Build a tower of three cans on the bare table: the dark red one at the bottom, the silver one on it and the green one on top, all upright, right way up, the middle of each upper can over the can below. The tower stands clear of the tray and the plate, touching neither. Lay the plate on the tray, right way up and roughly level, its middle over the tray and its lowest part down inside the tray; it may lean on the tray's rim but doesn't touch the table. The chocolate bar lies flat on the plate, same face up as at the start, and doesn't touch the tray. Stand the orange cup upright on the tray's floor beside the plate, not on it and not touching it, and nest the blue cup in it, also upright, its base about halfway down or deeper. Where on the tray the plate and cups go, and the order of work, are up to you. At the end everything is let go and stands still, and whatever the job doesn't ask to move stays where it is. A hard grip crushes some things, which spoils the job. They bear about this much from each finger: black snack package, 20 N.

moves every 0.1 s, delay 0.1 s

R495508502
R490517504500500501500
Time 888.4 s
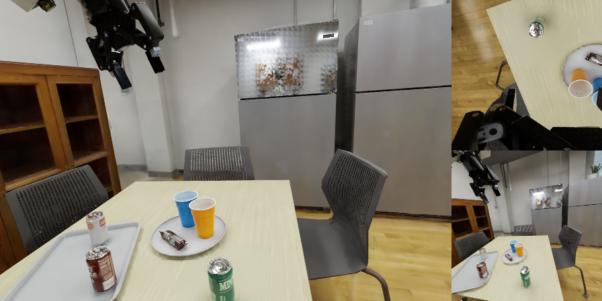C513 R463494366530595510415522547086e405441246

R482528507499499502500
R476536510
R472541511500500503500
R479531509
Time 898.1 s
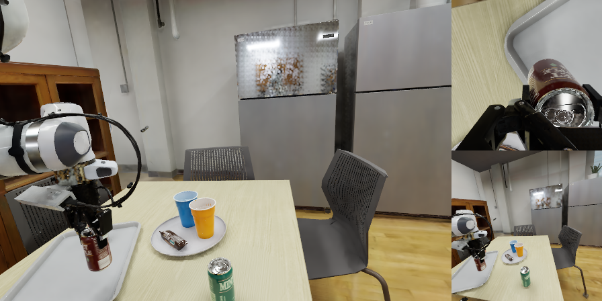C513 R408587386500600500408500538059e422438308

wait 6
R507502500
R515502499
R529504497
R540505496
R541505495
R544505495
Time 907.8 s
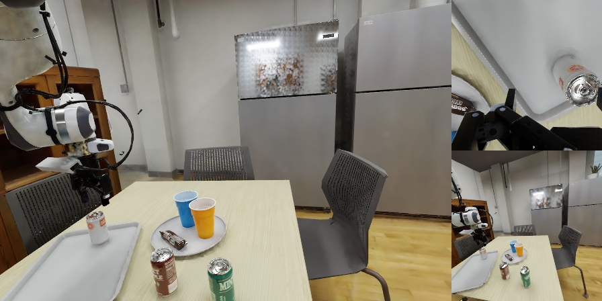C513 R387581430501600502408500538086e419453333

R482508521
R486508518
R489508516
R490507514
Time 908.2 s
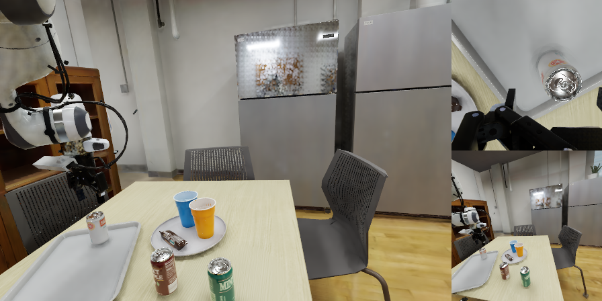C513 R382581435500600502408500538086e417456336

R491507513
R491507512
R492507511
R493507511
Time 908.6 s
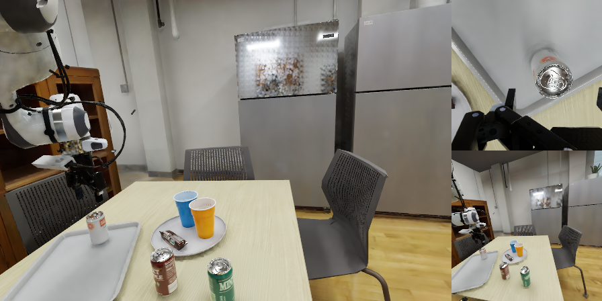C513 R379581437500600502408500538086e416458338

R495507509
R497507507
R499508505
R500507504
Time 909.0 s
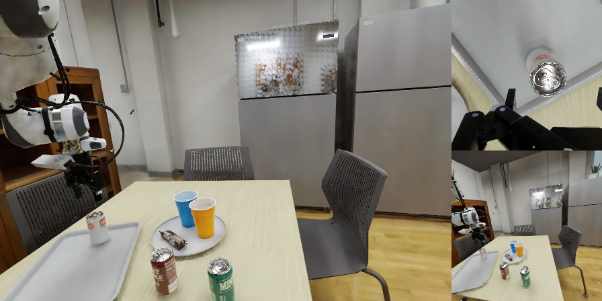C513 R378581439500600502408500538086e415459339

R500507504
R500505503
R499503502
hold
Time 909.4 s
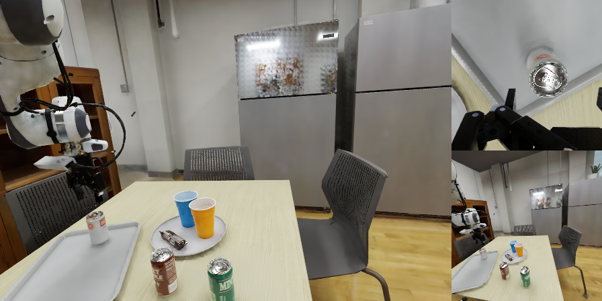C513 R378583440500600500408501539086e415461341

hold
R500498499
R501498498
R501498498
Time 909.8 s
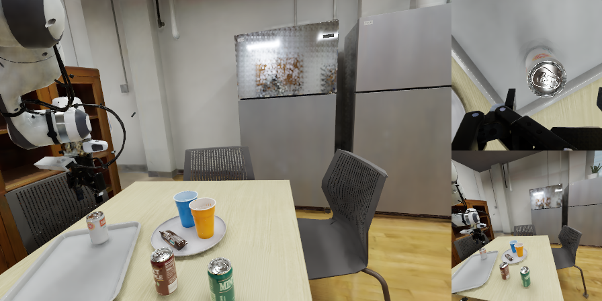C513 R377583440501600499408501539086e415462342

R501498498
R501498498
R501498498
R501498498
R502506498
R502514498
R502525498
R502535498
R502541501
R500542503
R499539504
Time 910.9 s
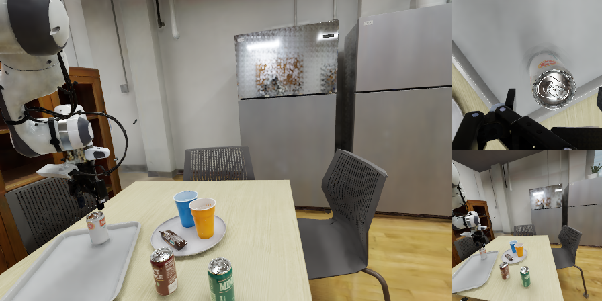C513 R378590439501600498407502538086e415465344

R498534505
R498528506503501501500
R498524506503501501500
R498519507503501501500
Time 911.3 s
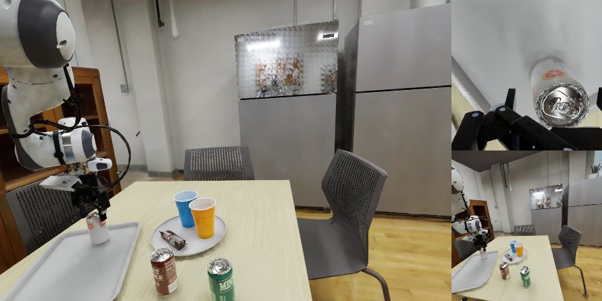C513 R379599438501600498407502538086e415469347

R498515507
R498511507
R498508507
R498507507503501500460
